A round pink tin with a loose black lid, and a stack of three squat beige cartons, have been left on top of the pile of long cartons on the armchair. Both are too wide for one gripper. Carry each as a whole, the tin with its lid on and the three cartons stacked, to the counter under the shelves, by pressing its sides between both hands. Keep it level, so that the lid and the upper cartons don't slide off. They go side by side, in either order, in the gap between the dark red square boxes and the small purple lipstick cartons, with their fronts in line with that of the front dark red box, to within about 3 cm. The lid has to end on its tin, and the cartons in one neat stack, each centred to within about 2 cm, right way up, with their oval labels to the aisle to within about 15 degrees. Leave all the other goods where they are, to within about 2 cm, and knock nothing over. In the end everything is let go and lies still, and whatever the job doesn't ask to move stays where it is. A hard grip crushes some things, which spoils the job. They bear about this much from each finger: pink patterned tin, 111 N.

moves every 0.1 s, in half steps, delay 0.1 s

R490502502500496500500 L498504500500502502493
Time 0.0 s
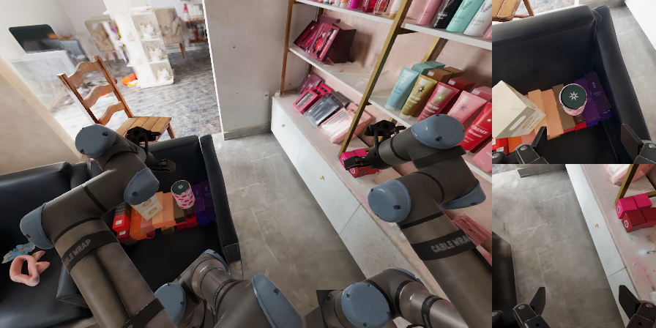C546 R597632372498588548600501502088 L415631372500587549600500502087

R480506504500494500500 L498506502500504502493
R454512512500484500494 L495514505503508505487
R431518519500478500494 L492520508504512509487
R394528530500466500491 L486532511507518515485
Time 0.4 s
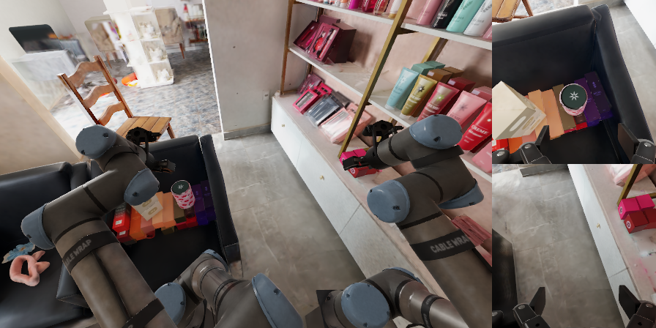C546 R595633373497588548600501504088 L415632372500587549600501500081

R367536536500456500490 L483542514508522519487
R333544543500444500491 L479552517511528522485
R310552548500436498494 L476558520512532526486
R294556552500432498492 L474564522514536528485
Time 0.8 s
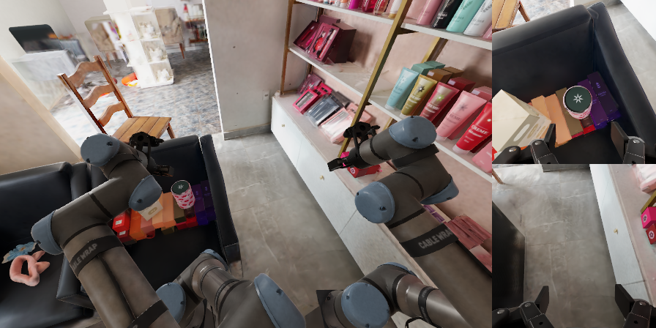C546 R580637377489588547598501521079 L413637374498585552599508491068

R285558554500428498494 L474566522514536528487
R281558555500428500493 L474568522515538530485
R278560553500426500494 L472568523515538530487
R278560553500426500493 L472568523515538530485
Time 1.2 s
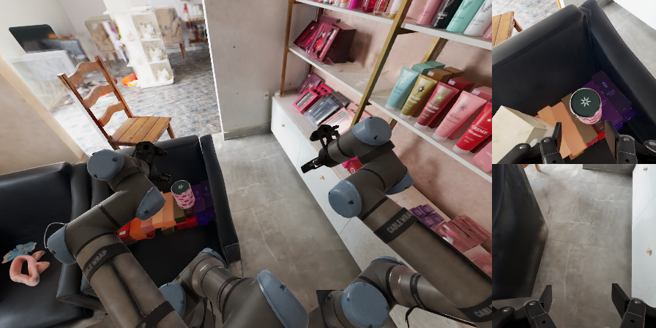C546 R555643384476588541588501548073 L410645376496582557595520478055

R276558554502426500494 L472568523513538530487
R277558556502426500492 L472568523513538530485
R277558556502426500494 L474568522513538530486
R279558555500426500492 L474570522515538530485
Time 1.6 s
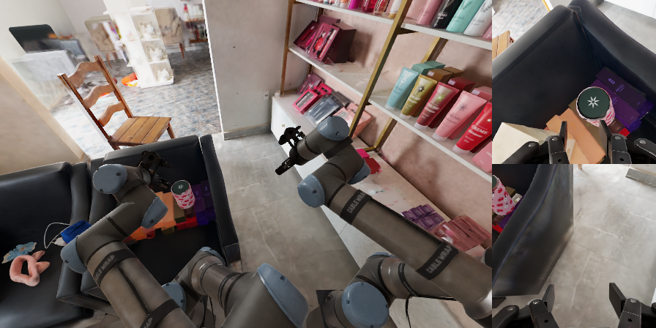C546 R529651390465588532569500573068 L407653379496578562587533464041

R279558555500426500494 L474570522515538530487
R279558555500426500493 L473570524515538530485
R279558555500426500494 L473570524515538530487
R278560553500426500494 L473570524515538530485
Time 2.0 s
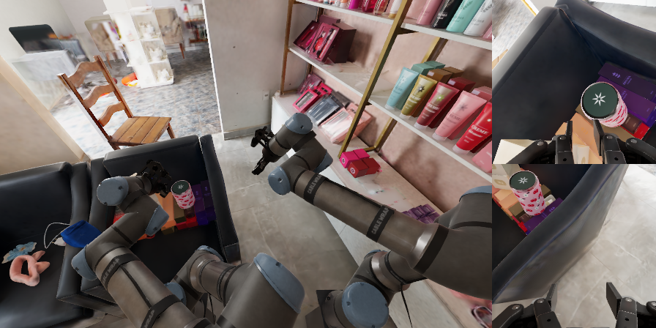C546 R502657397457588520543500590061 L404661382497574567576546454028

R278562551500426500500 L474570522515538530486
R280568545500428500500 L474570522515538530485
R283574536500428500500 L474570522513538530486
R286584525500428500500 L474570522513538530485
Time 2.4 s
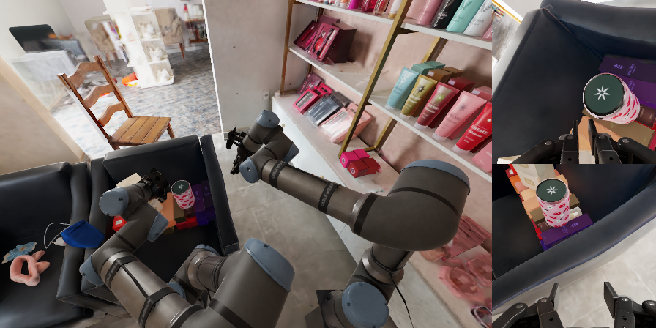C546 R476664404453588506514500599057 L400670385499569572562557446014

R288590516500428500500 L474568522513538530487
R300596505500432500500 L474566522512536528492
R311596497500434500500 L476562520514534528493
R336588491500444500500 L479556517511530524500
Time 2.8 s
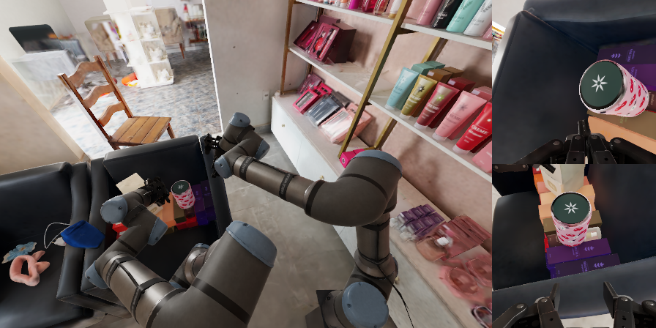C546 R451675406454588492485500599056 L397678387502566575545567440001

R359580490500452500500 L483548514511526520500
R392562491500462500500 L486536511507520515500
R418548492500472500500 L490528508507514511500
R447532493500482500500 L493518506504510507500
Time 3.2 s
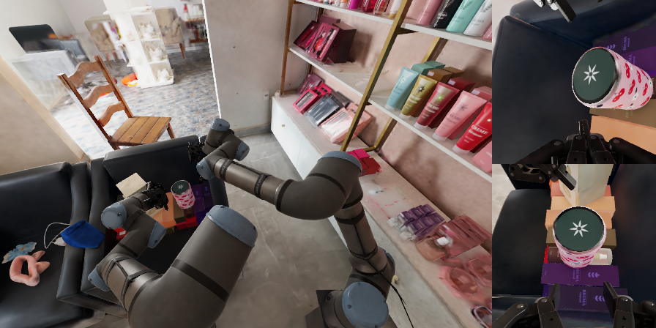C546 R433684405456588483464500593056 L395684389505563578532573439000

R468520495500488500500 L497510503503506503500
R483510498500494500500 L498506502
R489506498
R494502499
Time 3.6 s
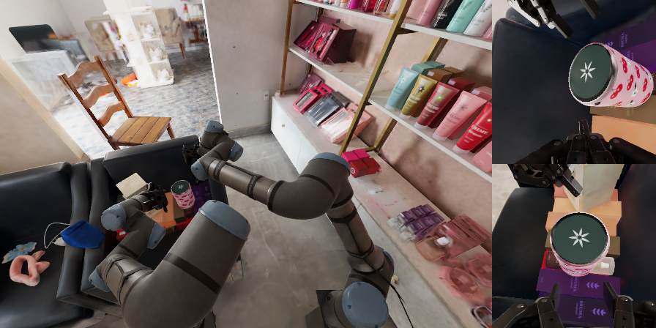C546 R429687405457588480459500591056 L394685390507562578528574439000

R496502499
hold
hold
hold
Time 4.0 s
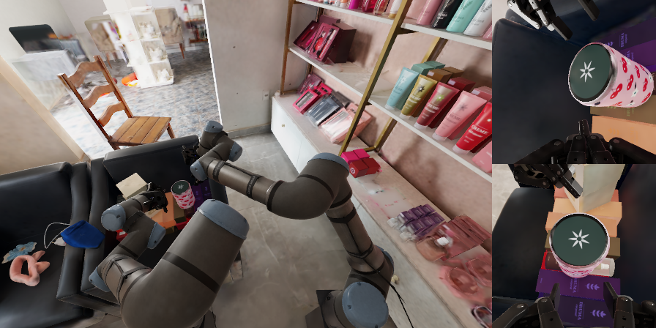C546 R428687405457588480458500591056 L394685390507562579528574439000

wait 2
R500506500 L500506500
R498514498 L502514500
R493534495 L504532499
R490552492 L506550501
R483566489 L511566502
R479576486 L515576505
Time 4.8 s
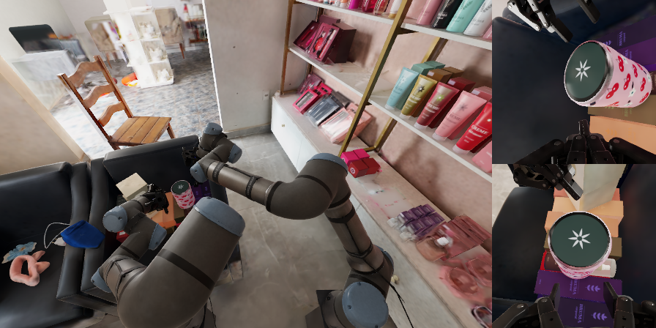C546 R427690404457588480458500591056 L395689390507561579528574439000

R474570483 L522570507
R470562484 L526560508
R472546484 L527542510
R473530488 L527528510
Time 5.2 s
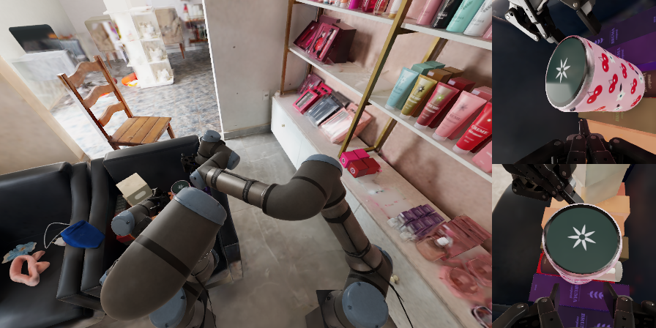C546 R424698402457588480458500591056 L397697391507562579528574439000

R479518490 L520516508
R484510493 L516508507
R489504494 L511504504
R490504492 L511504504
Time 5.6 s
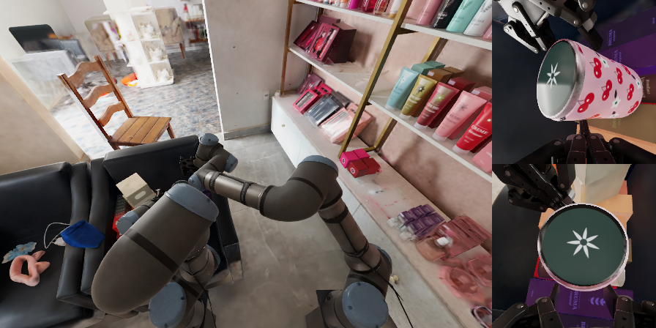C546 R422701402457588481459500591057 L399699392506562579528574439000

R492502492 L511504502
R492502490 L509504502
R492502490 L508502500
R492502490 L508502500
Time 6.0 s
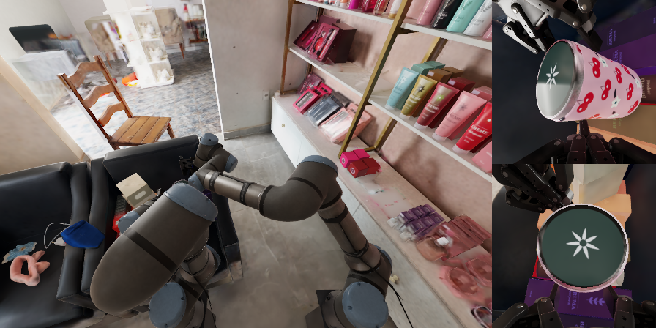C546 R422701402457588481459500591057 L399699392506562579528575440000

R492502490 L508502500
R493502489 L508502500
R493502489 L508502500
R493502489 L508502500
R493502489 L508502500
R493502489 L508502500
R493502489 L508502500
R493498489 L508498500
R493494489 L508494500
R493476489 L508478500
R492460490 L507462503
R492440490 L507446503
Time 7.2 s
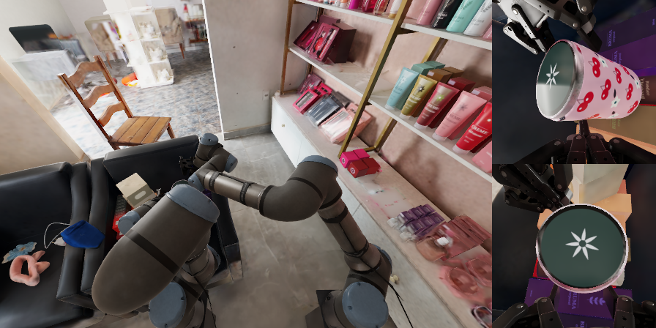C546 R422701402458589481459500591057 L399699392506562578529574439000

R492424490 L505434503
R492426490 L507440503
R492434490 L507448503
R492452490 L507464503
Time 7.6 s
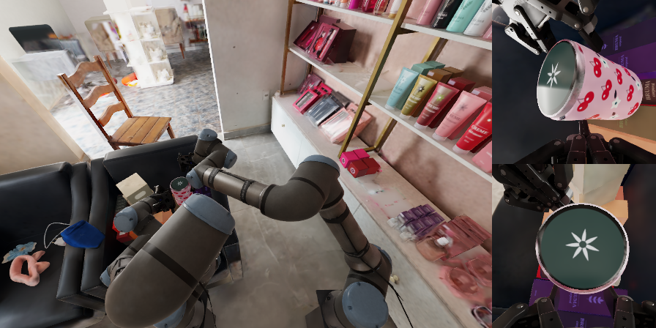C546 R422695402458589481459501591057 L399692392506562578528574439000

R492466490 L507476503
R492476490 L507486503
R492482490 L507492503
R492486490 L507496503
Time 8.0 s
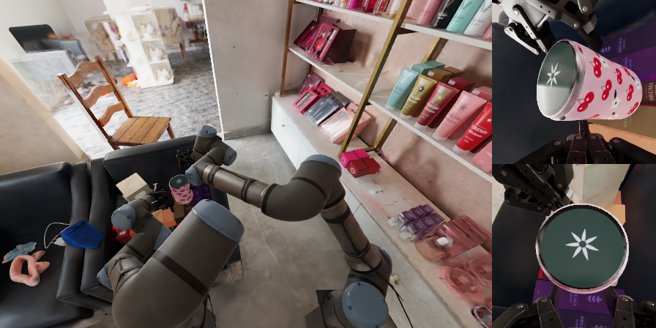C546 R422691402458589481459501591057 L399689392506562578528574439000

R490488490 L507498503
R490488490 L506498501
R490488490 L506498501
R490488490 L506498501
R492490490 L506498501
R492490490 L507498503
R492490490 L507500503
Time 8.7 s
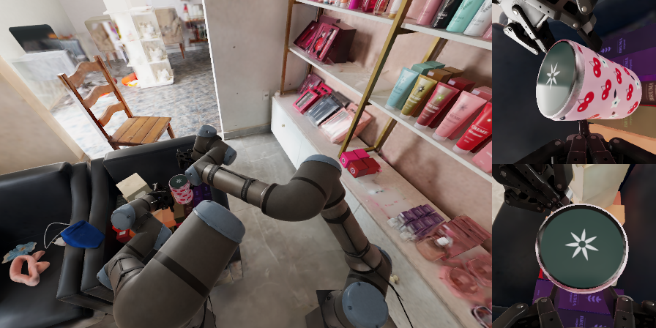C546 R422691402458589481459501591057 L399688392506562578528574439000

R492490490 L507500503
R492490490 L507500503
R492490490 L507500503
R492482490 L509490502
R493472489 L511482502
R500450490 L515458503
R504428489500500502500 L519436504
R520408489500502502500 L536416504500506500500
R537392490500506502500 L549400508500508500500
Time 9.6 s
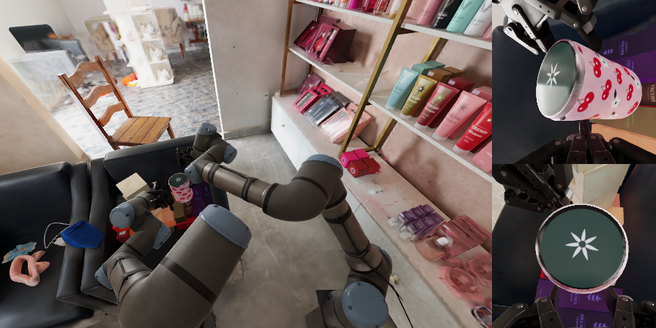C546 R423687402458589481459501591057 L400685392506562578528574439000

R563384490500510502500 L578392511500514500500
R588380491500514502500 L602388514500516500500
R621392490500518502500 L633400518502522500500
R645404490498520502500 L656410519502524500500
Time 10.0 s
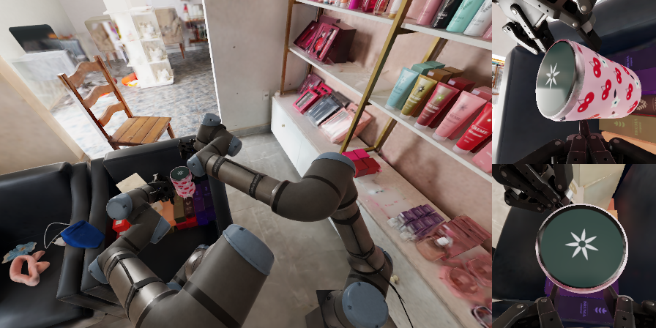C546 R430674402457589483463500593057 L407672392509562578526574438000

R674430488498526502500 L685434520502528500500
R696450489498528502500 L708454524500532500500
R712468488500532502500 L725472524500534500500
R723480488500532502500 L735482524500536500500
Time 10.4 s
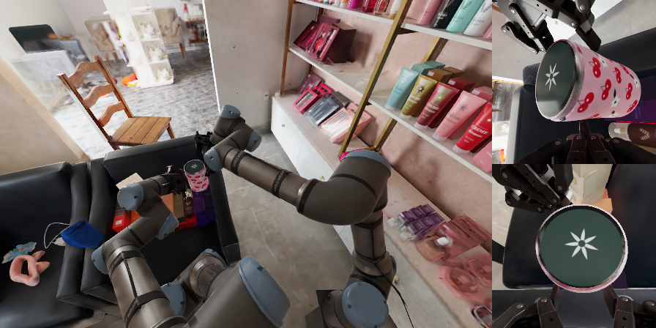C546 R450666402456589487473501596057 L426664395517562577519574436000

R727488489500534502500 L741490524502536498500
R729494488500534502500 L743496526502536498500
R729502488500534502500 L745504525502536498500
R727510489500534502500 L745510524502536498500
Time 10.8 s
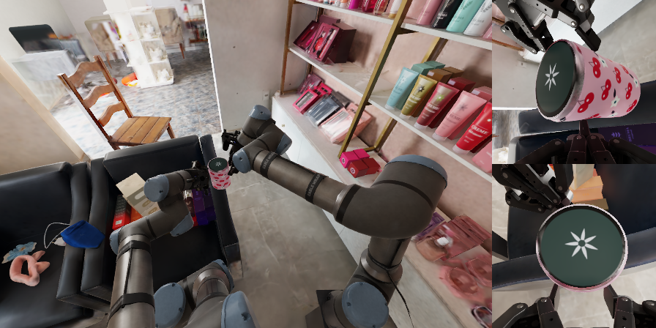C546 R478664401454589494487500599057 L453663398528562573509574433000

R725520489500534502500 L745520524502536500500
R725530489500534502500 L744530522502536500500
R723540489501534504500 L744540522502536500500
R721548488501534506500 L742548520500536500500
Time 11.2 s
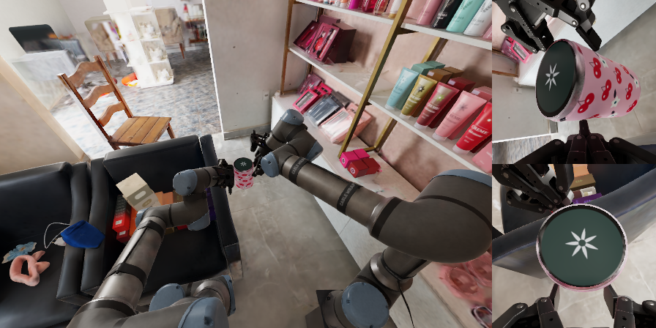C546 R505667401454589501502500600057 L481665401538562568500574433000

R719556488502532508500 L742556520500536498500
R717562489500532510500 L742562518500536498500
R715564489502532510500 L740566519500536498500
R713566490503532512500 L739570517502536500500
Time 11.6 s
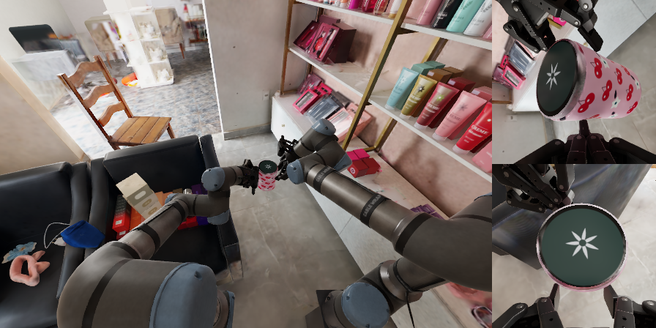C546 R533673400453588508516500599057 L508671404548562562490574433000

R713566490503532512500 L741570516502536500500
R713566490503532512500 L741572514502536500500
R711566492505534511500 L741572514500536500500
R711566492505534511500 L743574514500536498500
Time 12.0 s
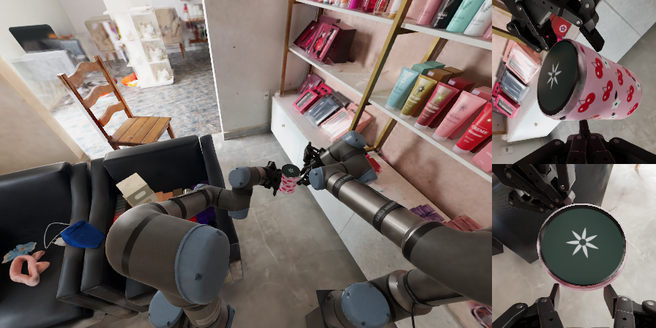C546 R559682399451586515530500596057 L536680407556562555481574436000

R711568492505534511500 L743574514500536498500
R712570494505532511500 L742574512500536498500
R712570494507532511500 L742574512500536500500
R712570494507532511500 L744574509500536500500
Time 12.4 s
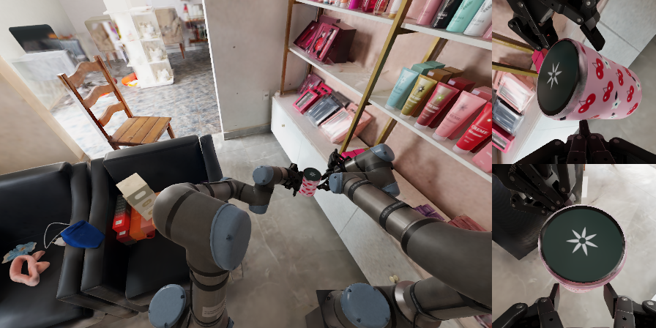C546 R585690399451584524543500590057 L563688410563562547472574439000

R710570494507532511500 L741574508500536500500
R710568494507532511500 L741574508500536500500
R706564497507532511500 L739570506500536498500
R705560500508532510500 L737566507500536498500
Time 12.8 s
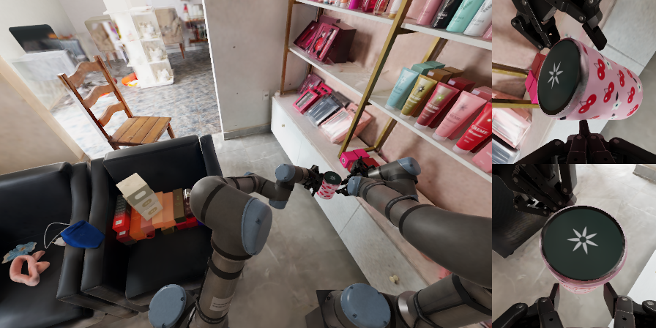C546 R611699398451581532555500583057 L591697412569562538464574444000

R701552502508530510500 L731560506500534498500
R697546503508528510500 L727554507498532500500
R692540507508526508500 L719546507498530500500
R689534509508524508500 L712540506498528500500
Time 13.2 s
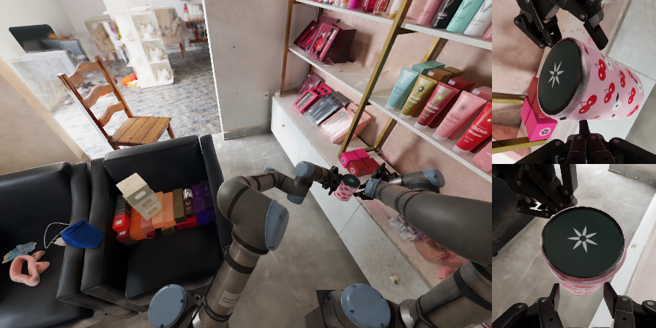C546 R636706398453578540566500576057 L618704415574562528457574449000

R672530511508522507500 L696536506500524500500
R658526510505518505500 L681532503500522500500
R635526509503516503500 L654532501500518500500
R615526509502512502500 L633532499500516500500
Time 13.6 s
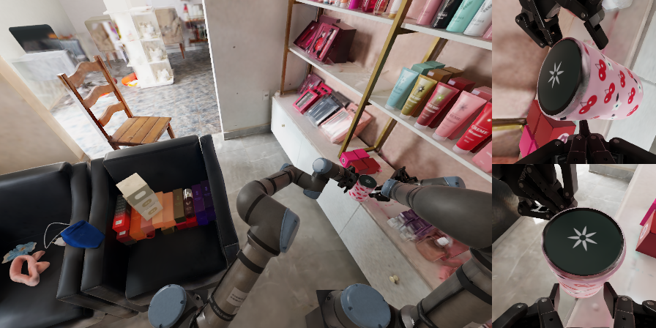C546 R657710400455576547572500569057 L641708418576562521452574453000

R588526507502510500500 L603532495500514500500
R567528508500508500500 L581532494498510500500
R542526505 L555530490498508500500
R526522505 L536528488498506500500
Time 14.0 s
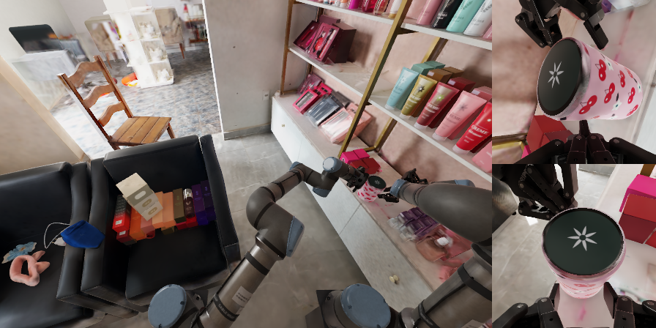C546 R669714400457576549576500565057 L654712419577562517450574456000

R513518503 L524524487
R507514503 L515518486
R504508499 L510514490
R503504497 L506508490
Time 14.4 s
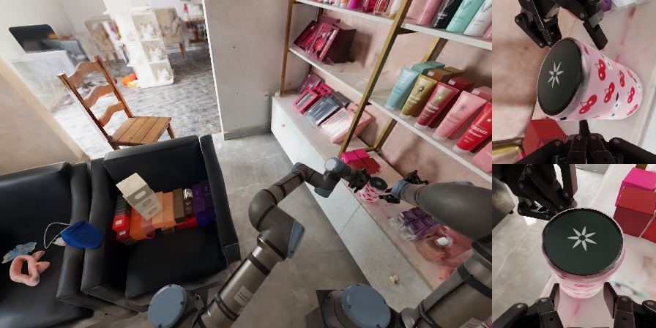C546 R672716401458576549576500565057 L657714420577562516449574456000

R507502492 L501506496
R508500490 L496504501
R508500490 L493504506
R508500490 L488504511
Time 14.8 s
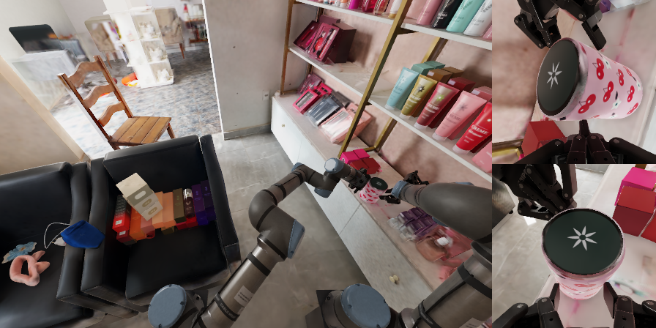C546 R672717400458576550576500565056 L657715419577562515449574456000

R507500492 L488504511
R505500495 L492502508
R503500497 L497500505
L498496502
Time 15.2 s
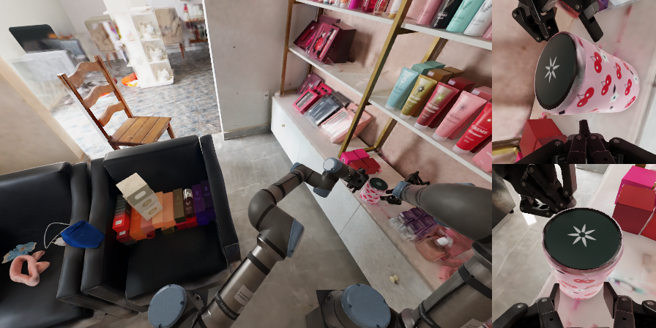C546 R673717399458576549576500565056 L656716420577562515449574456000

L500496502
L500496500
L500496500
hold
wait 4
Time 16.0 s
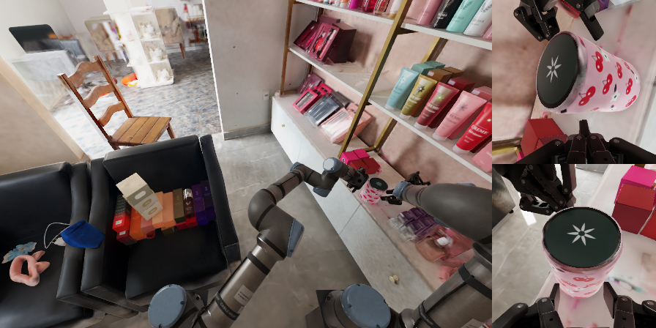C546 R673717399458576550576500565056 L656715420577562515449574456000

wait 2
R498502498500504500500 L489492498
R495502497500510500500 L481482498
R490506492500524500500 L456458493
R485510489500538500500 L432436488
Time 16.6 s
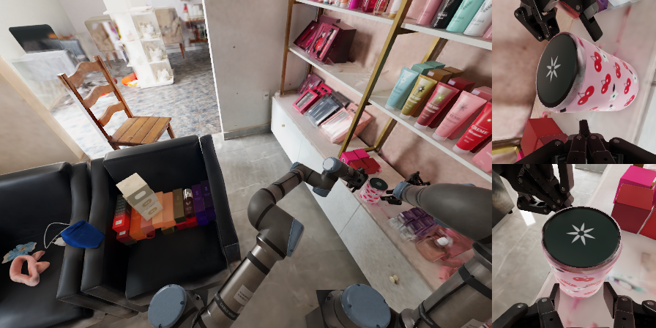C546 R673717399458576550577500563056 L655715420577562515449574456000

R480512484502556500500 L394414485502496498500
R475516479502570500500 L363398481502494498500
R471522478502580500500 L334398481500486498500
R467526479504588501500 L312404482500482500500
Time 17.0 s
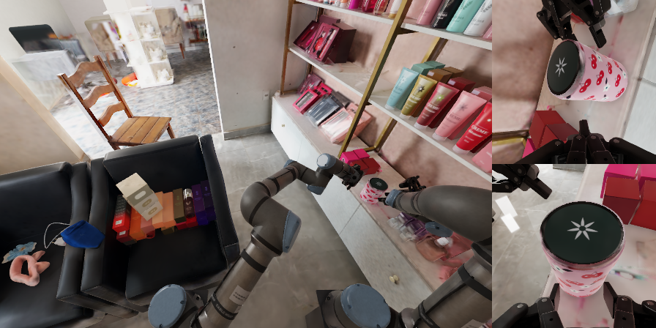C546 R671719397470576558589500546056 L644705419577562516450574456000

R464534483508592500500 L296416484500476500500
R462540488510592500500 L284426488500470500500
R462546494515590501500 L279434490500468500500
R463552498516588500500 L275440491500466500500
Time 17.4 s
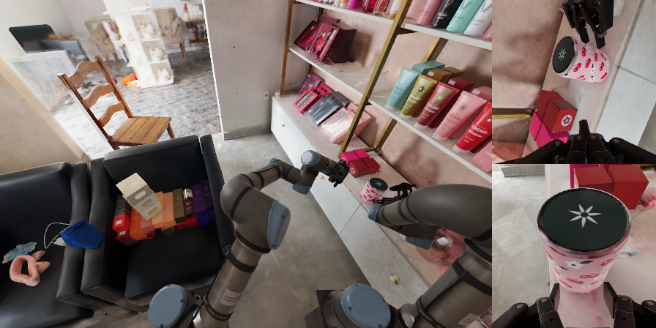C546 R667724396493575566599499511056 L620695417575562523454574451000

R469544507518580500500 L273442493500464500500
R475538516518572498500 L273444493500464500500
R488522529516556498500 L273444493500464500500
R499512541512542499500 L275444493500464500500
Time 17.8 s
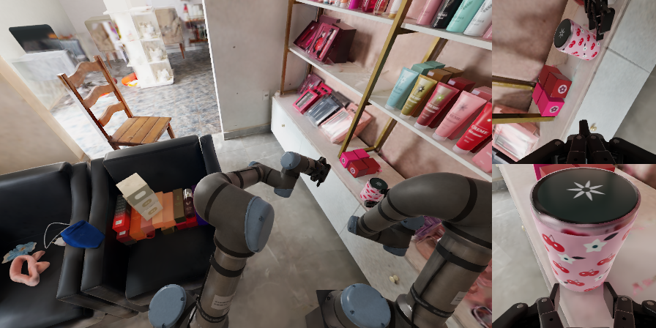C546 R663730397517571569597499477056 L593687417571562533461574445000

R511502557508528498500 L294448494500466500500
R519496569506518499500 L310454495500470500500
R528492582504510499500 L352464496500476500500
R534490589502506500500 L385472497500482500500
